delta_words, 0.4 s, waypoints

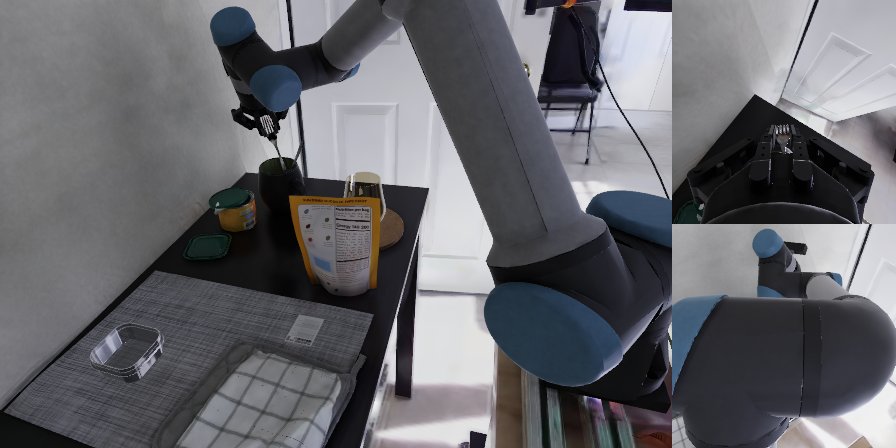R -175 363 995, 4 84 54, 96 -19 22, 22. Camera 536, -3 54 84, 100 6 0

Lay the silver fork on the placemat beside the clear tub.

R left 1 up 43 away 1 tipaway 1 tipleft 1 close 22
